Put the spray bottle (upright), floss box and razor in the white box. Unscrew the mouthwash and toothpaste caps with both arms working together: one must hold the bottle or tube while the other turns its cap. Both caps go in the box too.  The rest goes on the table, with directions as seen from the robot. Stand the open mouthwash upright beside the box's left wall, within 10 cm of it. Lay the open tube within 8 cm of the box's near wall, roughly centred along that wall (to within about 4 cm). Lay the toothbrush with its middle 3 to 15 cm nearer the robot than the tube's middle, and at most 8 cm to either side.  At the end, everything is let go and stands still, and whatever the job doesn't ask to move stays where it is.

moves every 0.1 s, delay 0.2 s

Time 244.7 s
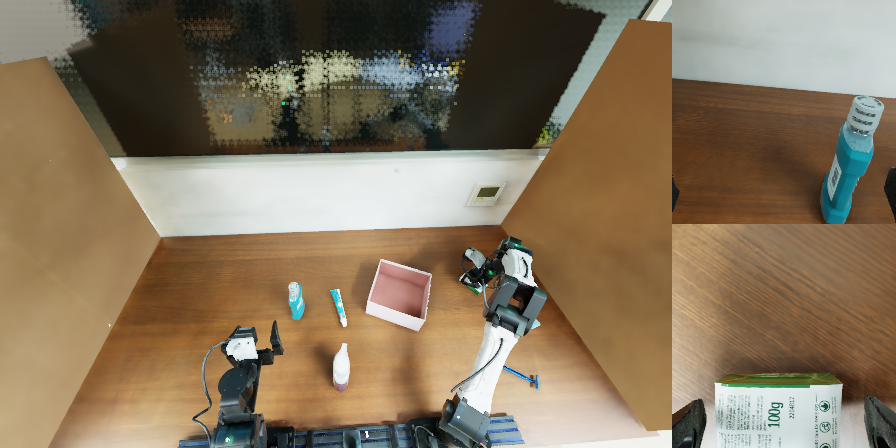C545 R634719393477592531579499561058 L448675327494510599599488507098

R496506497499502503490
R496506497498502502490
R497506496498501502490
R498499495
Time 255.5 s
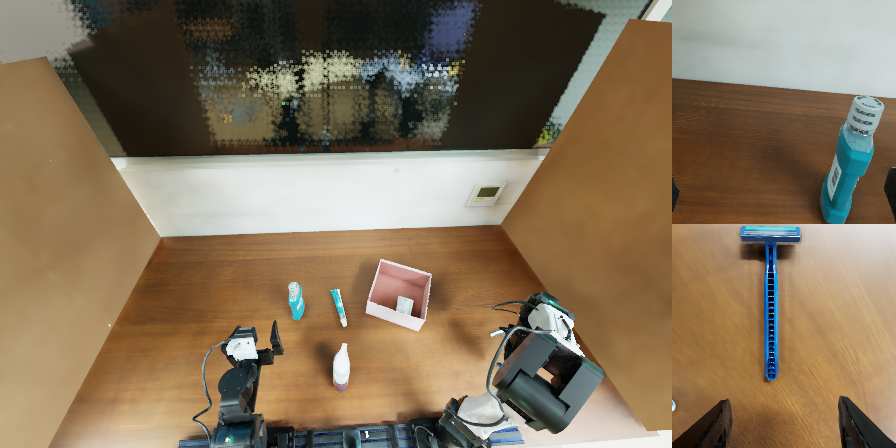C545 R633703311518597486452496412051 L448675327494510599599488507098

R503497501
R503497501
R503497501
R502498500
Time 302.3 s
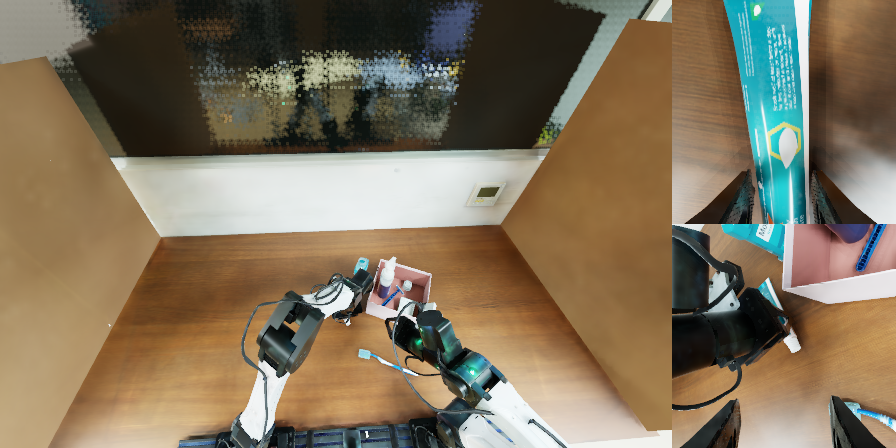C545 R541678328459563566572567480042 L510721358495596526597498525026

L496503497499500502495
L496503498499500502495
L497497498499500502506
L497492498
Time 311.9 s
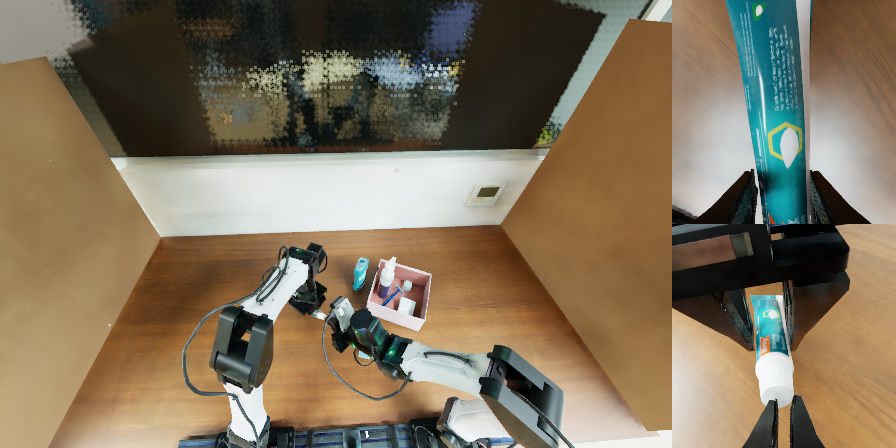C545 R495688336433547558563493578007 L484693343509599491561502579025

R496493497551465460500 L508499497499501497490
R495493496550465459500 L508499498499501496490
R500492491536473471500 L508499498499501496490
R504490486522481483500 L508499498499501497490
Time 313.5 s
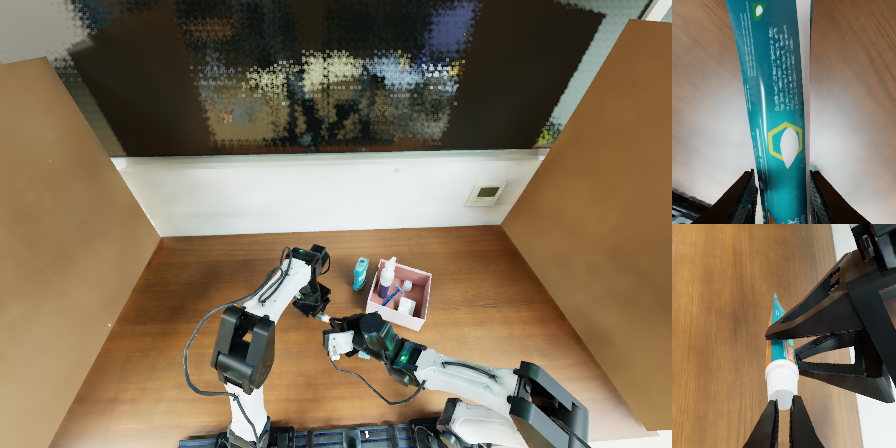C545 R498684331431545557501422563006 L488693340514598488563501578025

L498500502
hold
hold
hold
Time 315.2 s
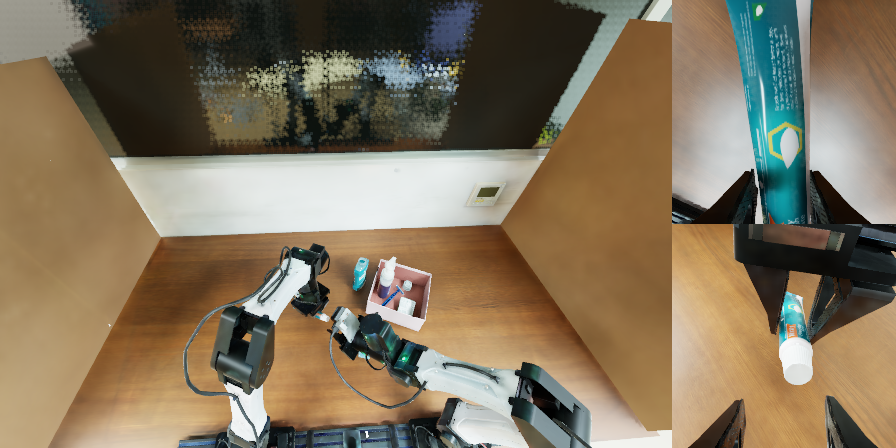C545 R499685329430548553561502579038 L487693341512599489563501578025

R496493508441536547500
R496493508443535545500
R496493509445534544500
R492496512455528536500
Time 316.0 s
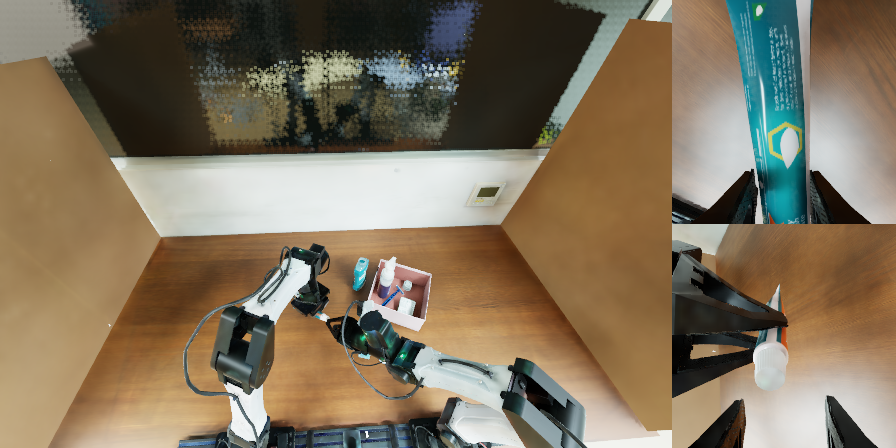C545 R497687331427547551548587489038 L487693341512599489563501578025

R492493513496505506500
R495493511498504504500 L503500498
R496493511499503503500 L503500498
R496493511500503502500 L503500498
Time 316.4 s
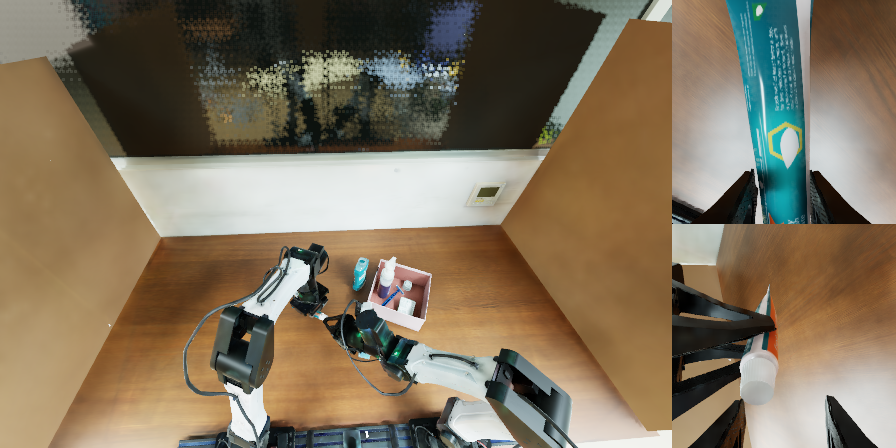C545 R495688332427546549543588481038 L486693341511599489562501578025

R496493512501502502500 L503500498
R497494510
R499496506
R499497503
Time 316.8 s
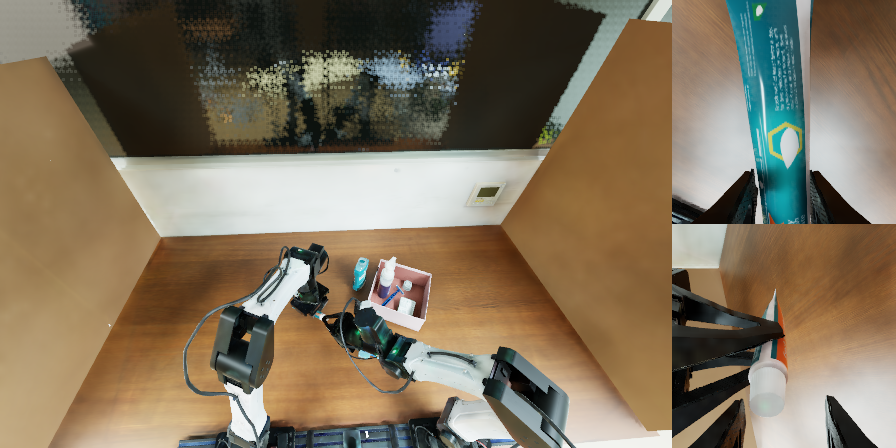C545 R494687334427546550541589480038 L487693341513599489562501578025

R500499502
hold
hold
hold
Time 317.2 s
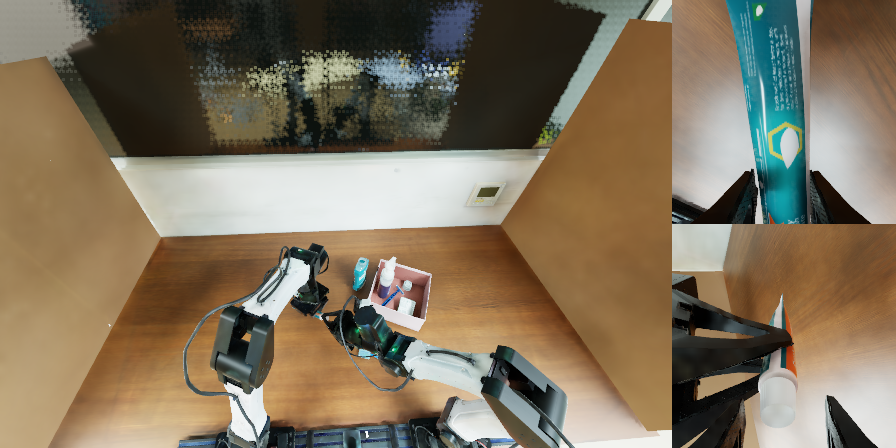C545 R494687335427545551541589480038 L487693341513599489562501578025

R499499502500501500492
R498500503500501500492
R497499504
R497500504
R498500503500500500494
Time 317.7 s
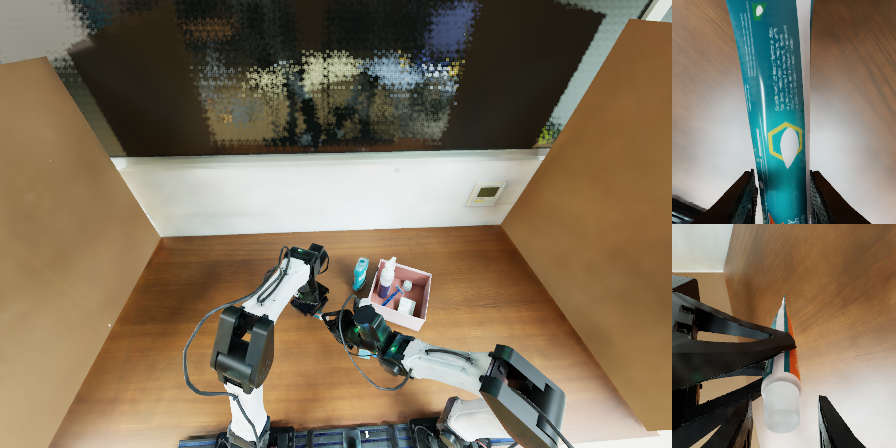C545 R493686335427545551540589480031 L487693341513599489562501578025

R500500502500500500494
hold
hold
hold
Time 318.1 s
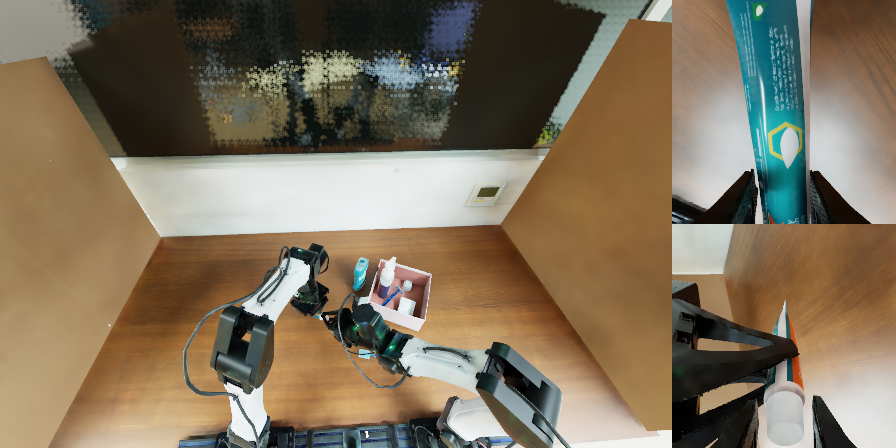C545 R493687336427545552540589480025 L487693341513599489562501578025

hold
R499500499500500500482
R499500499500500500482
R499500499500499500490
R499500499500499500491
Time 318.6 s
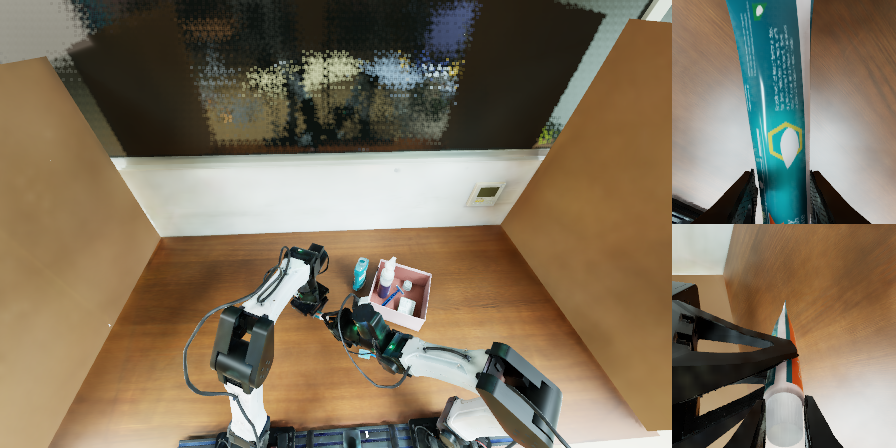C545 R493687336427545552540589479017 L487693341513599489562501578025

R499500499500500500491
R500500499514491489490
R500500499529483478490
R499499499541475469490
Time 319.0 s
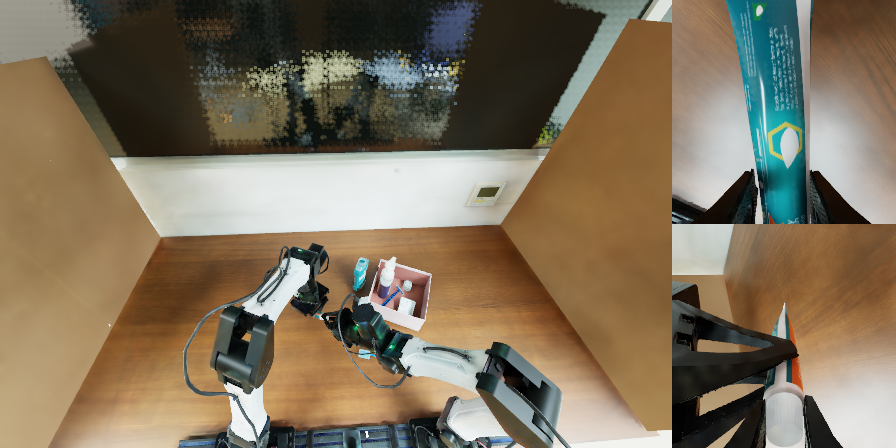C545 R493687336427545552542589481017 L487693341513599489562501578025

R500500499548471465490
R500499499551470462490
R500500499553469461490
R500499499553469461490
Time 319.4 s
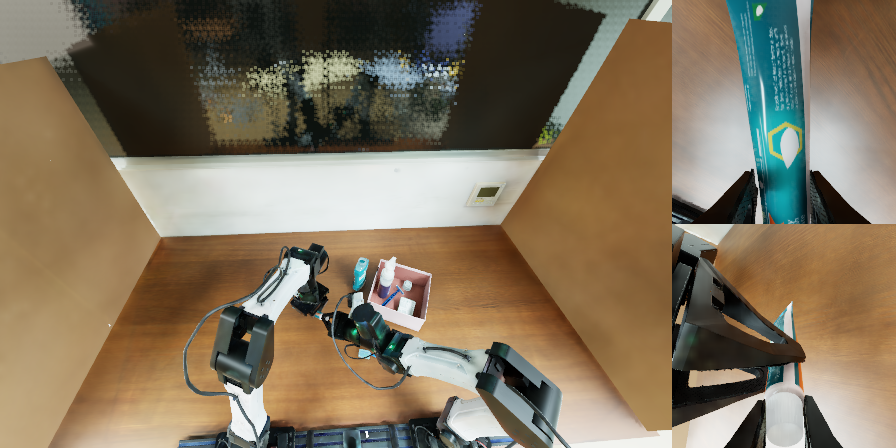C545 R493687336427545551564571529017 L487693341512599489562501578025

R500499499553469461490
R500499499553469461490
R500499499554468461490
R500499499554468461490
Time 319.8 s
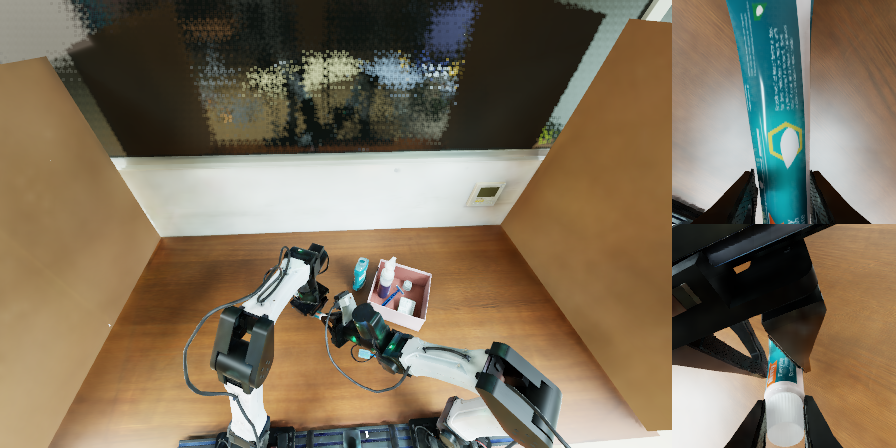C545 R493687336427546551565520574017 L486693341512599489562501578025

R500499499554468461490
R500499499554469461490 L503500499
R500499499554469461490 L503500499
R500499499553469461490 L503500499
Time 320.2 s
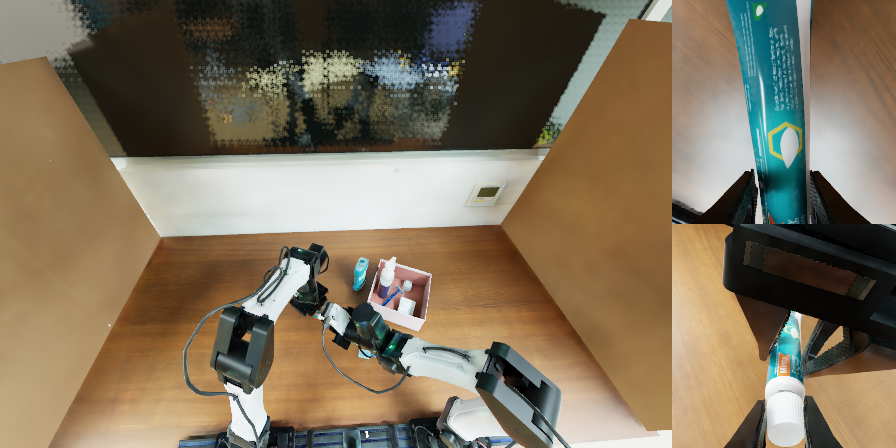C545 R493687336427546551534459585017 L486693342510599490562502578025

R500499499553469462490 L503500499
R502497497539477472490 L503500499
R505496495524486483490 L503500499
R507495494512493491490 L503500498
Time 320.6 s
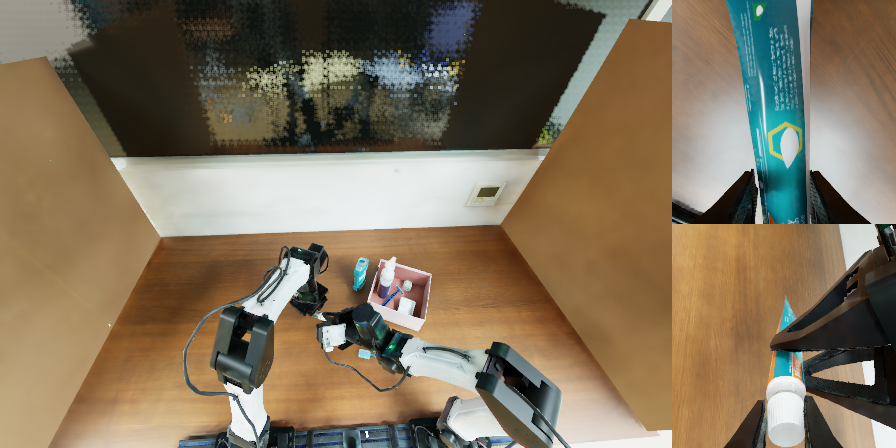C545 R493687336428546552490419558017 L486693342510599490562502578025

R509494492507496496490 L503500498
R508495493504497499490
R506496494502498500490
R504497494 L497501501
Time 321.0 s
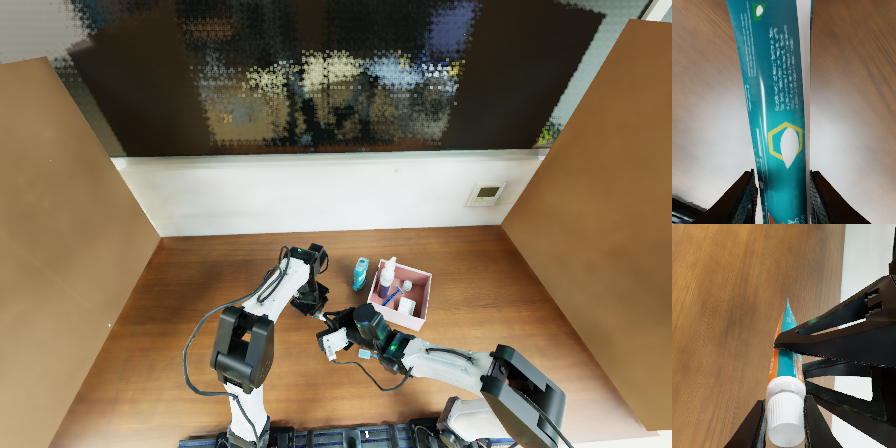C545 R494686335428546552481415549017 L487692341514598488562501579025

R504497494 L496501501
R504497495 L496501501
R504497495 L496501501
R503497495 L496501501
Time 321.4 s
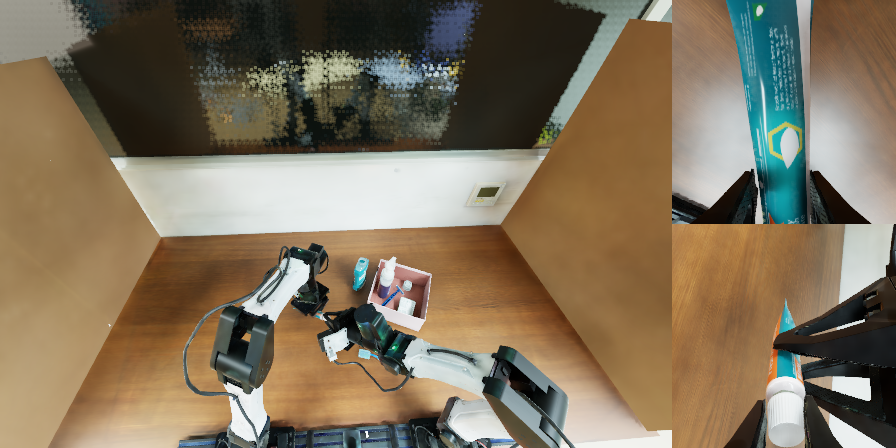C545 R495686335428546552481415549017 L488692341514598488562500579025

R501498496 L497501501
R500501497 L497501501
R501506498 L497501501
R501507499 L497501501
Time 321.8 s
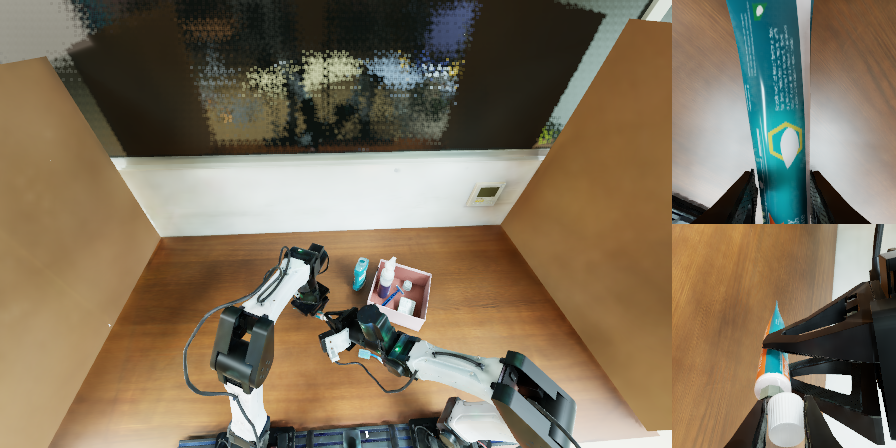C545 R495684334427544552482414547017 L488692341514598488562500578025

R501507499 L497501501
R501507499 L498501501
R501506500
R500505500
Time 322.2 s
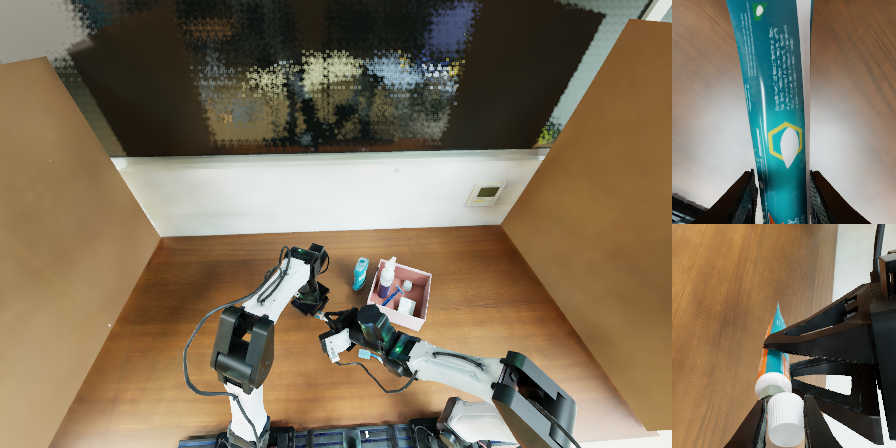C545 R495684334427544552482414547017 L487693341513598489562501578025

R500504500
R500504500
R500503500
R500502500
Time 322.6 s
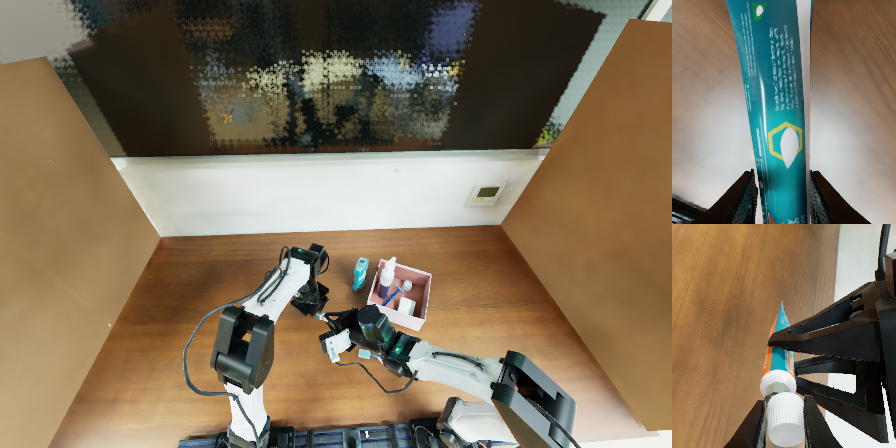C545 R495685334427545552481414548017 L487693341513599489562501578025

hold
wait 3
R506497497499503501490
R512494493498506502490
R527485489494517506490
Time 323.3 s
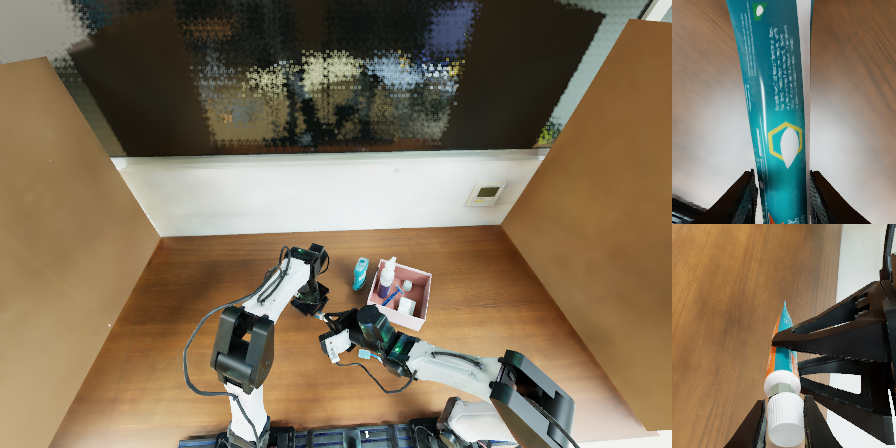C545 R495686334428546551480415548017 L487693341513599489562501578025

R538472487492526512490
R545472501489537517490
R549479518486546520490
R551489529483550521490
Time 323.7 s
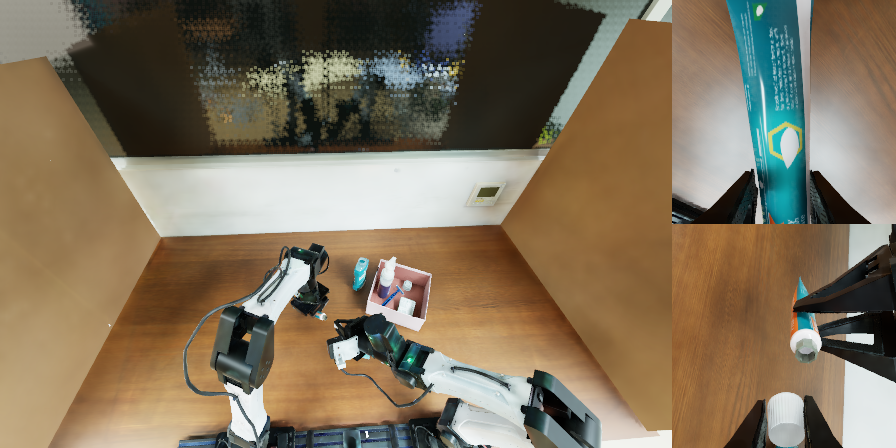C545 R506683329437548560493419558017 L487693341513599489562501578025

R552489533483552522490
R551481536485553525490
R548472539488554527490
R547474538489554527490
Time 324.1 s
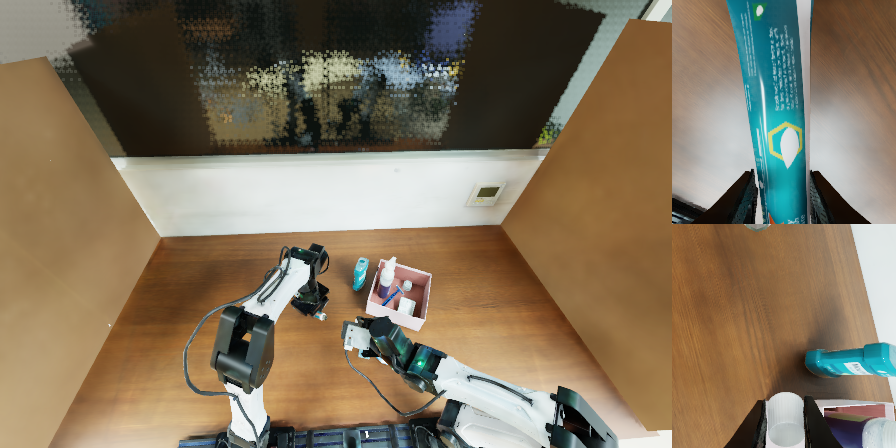C545 R523686336466559573532434568017 L487693341513599489562501578025

R546479536489554525490
R546480535489553525490
R545479536491553525490
R543480536492553525490
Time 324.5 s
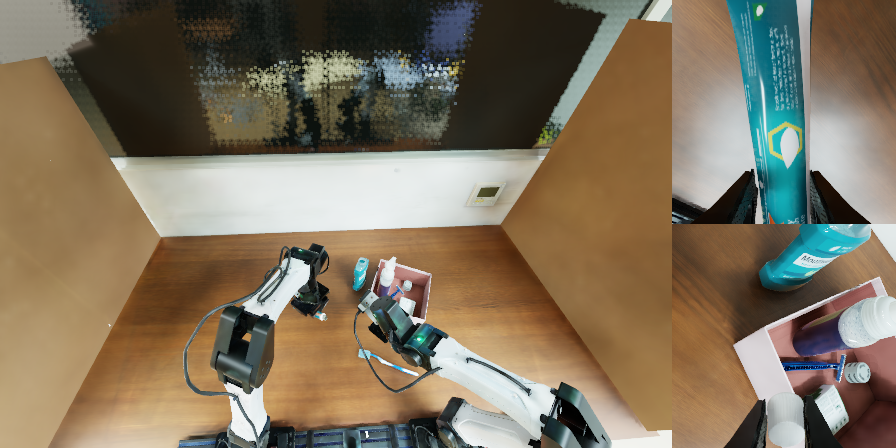C545 R539685345498571571573453549017 L487693341513599489562501578025

R542482535492552524490
R541484534492551523490
R539486534492550523490
R536493535493549522490
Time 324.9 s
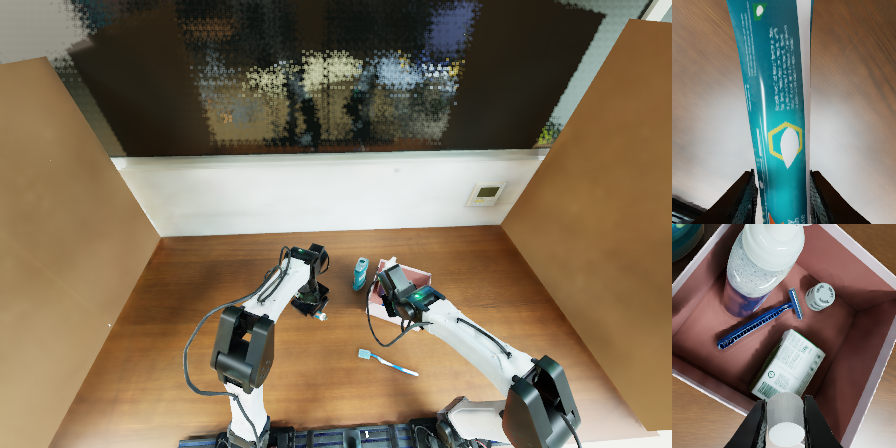C545 R556684355522583551595471507017 L487693341513599488562501578025

R535501535493548521490
R522518530497535516490
R509530525501522511490
R499538519503511507490
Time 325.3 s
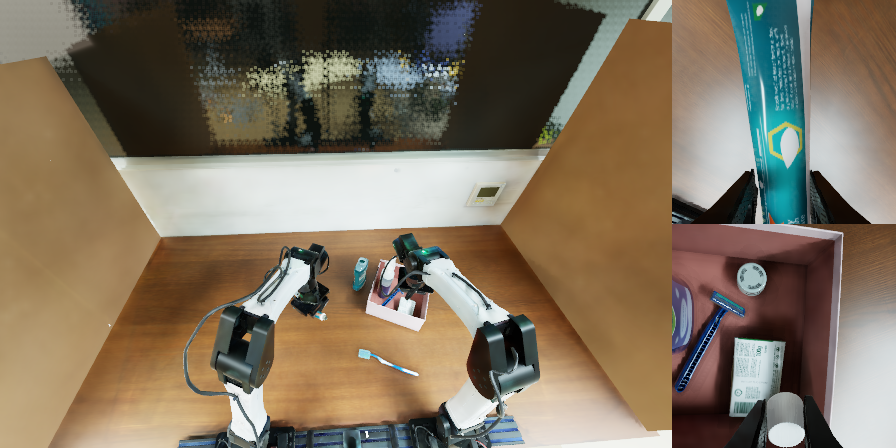C545 R570687364527593525591483463017 L487693341513599488562501578025

R498543513502506504490
R501549507499504502490
R503550506499503501490
R504545507
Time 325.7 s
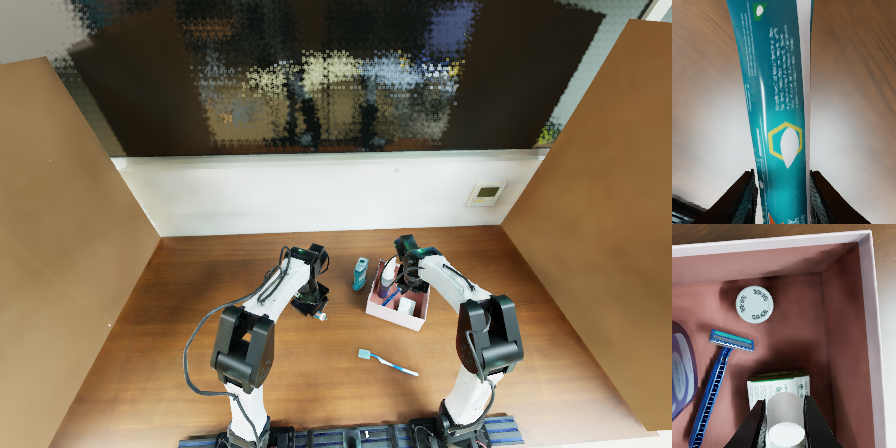C545 R569701370524593526589489456017 L487693341513599488562501578025

R505540506
R506529506
R507521505
R506511504
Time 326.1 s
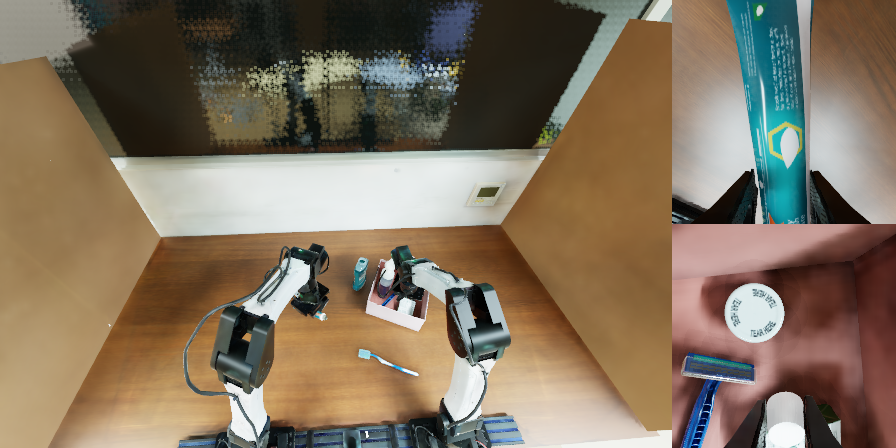C545 R569715372524594525589489455017 L487693341513599488562501578025

R504505503
R503502502
R502502502
R502502502
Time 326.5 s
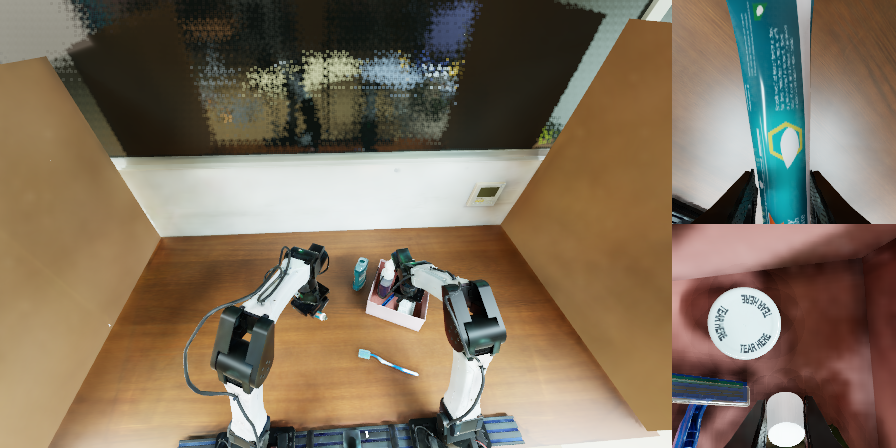C545 R570717372524594525588489454017 L487693341513599488562501578025

R503502502
R503502501
R502501501
hold
hold
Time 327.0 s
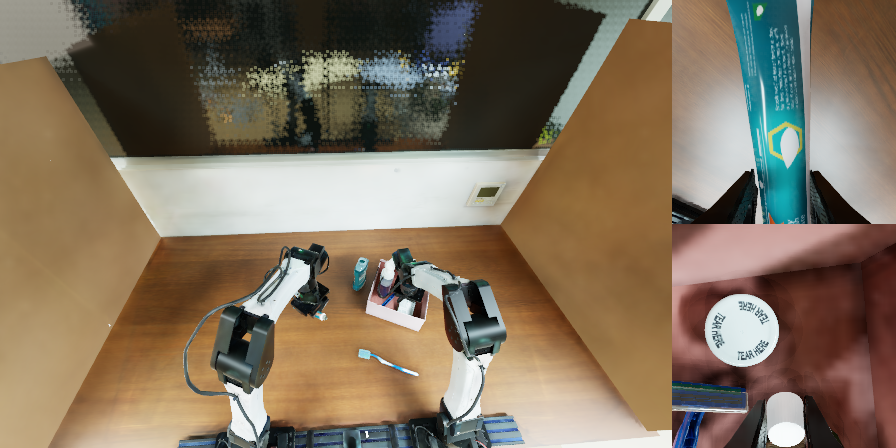C545 R571718373524594525588490454017 L487693341513599488562501578025

hold
hold
R500499501500500500514 L502500499501505500490
R500499501500500500509 L504500497503510500490
R500492500500500500505 L508501495506524500490
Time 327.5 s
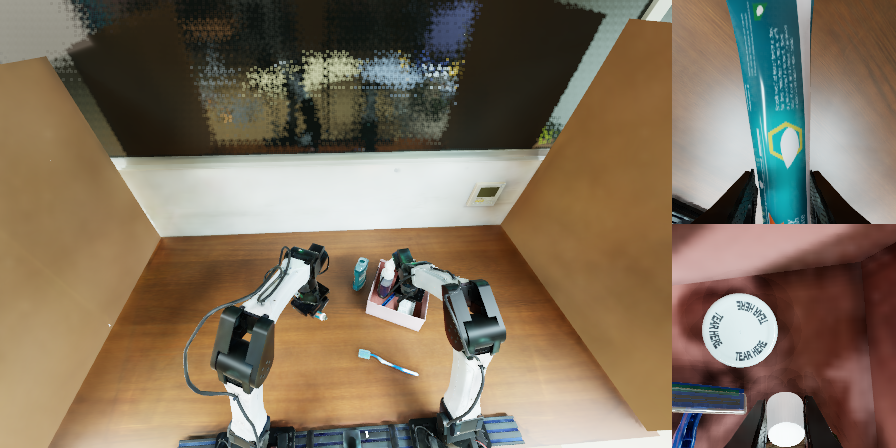C545 R571718373524594525588489454020 L487693341513599488562501578025

R499484500 L513502492510536501490
R499463501 L516499491514545501490
R498442506503500501500 L515495490516550501490
R497421511507500501500 L514491491517552501490
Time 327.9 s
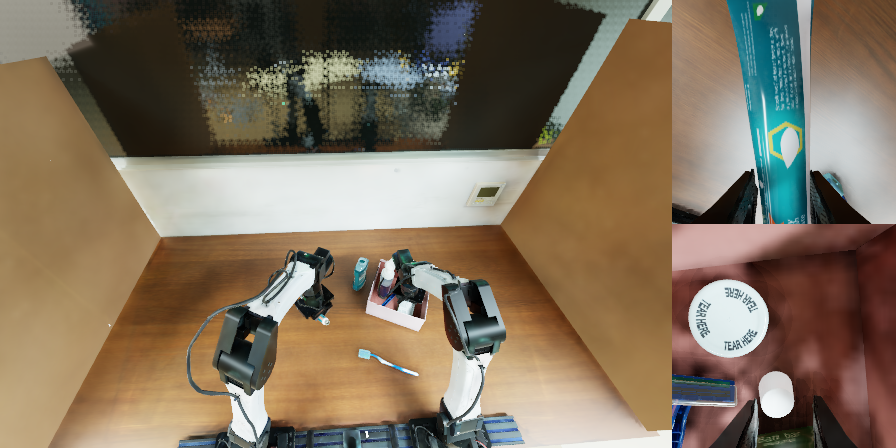C545 R572718369525595519588486455026 L491697339510599490582498558025

R496408514510500502500 L514490492518554501490
R501406509512497502535 L514492492518555501490
R506411502513494502535 L514493492518555502490
R524430482515485502516 L515493492518555502490
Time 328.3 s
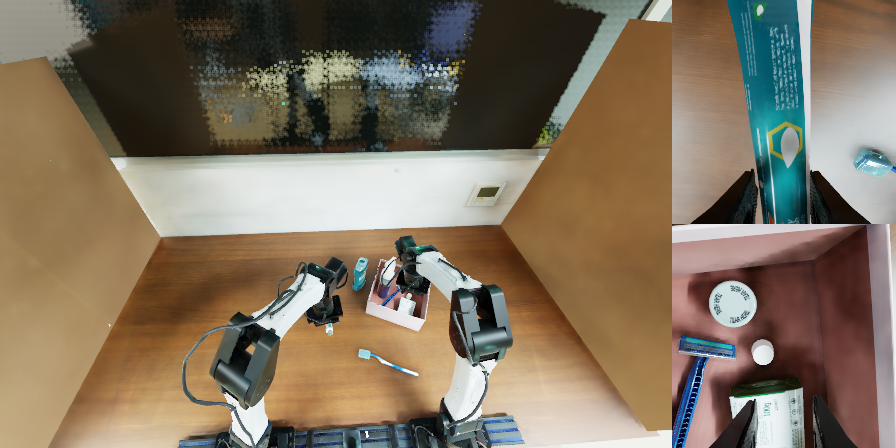C545 R571696370525595519588486455043 L498697335508600500599492508025

R539446468518478503500 L517493493518555502490
R546464454516473502500 L518493493517555502490
R542477452514469500500 L520494493517555502490
R524488464509471500500 L523495494518555502490
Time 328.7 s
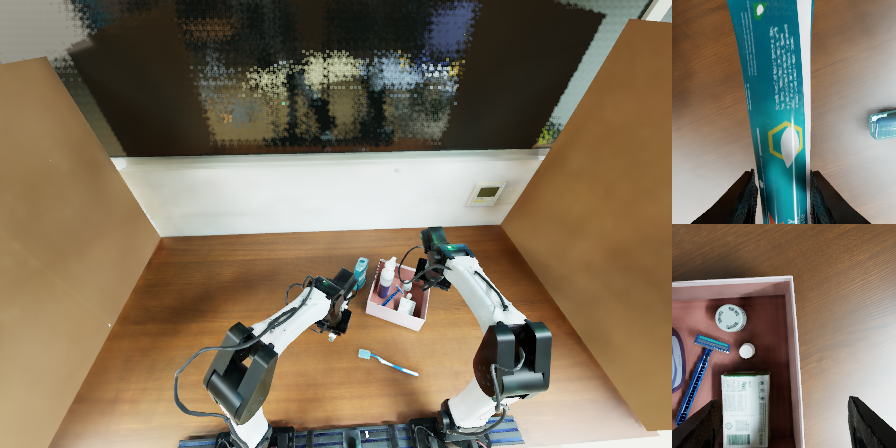C545 R585679362518590539593497464060 L504699333511599510589495455025

R510492475506474500500 L526496494518555502490
R497493490505481500500 L529497495518555502490
R493494496504487500500 L532498495517555501490
R492493499504492501500 L539502497517555501490
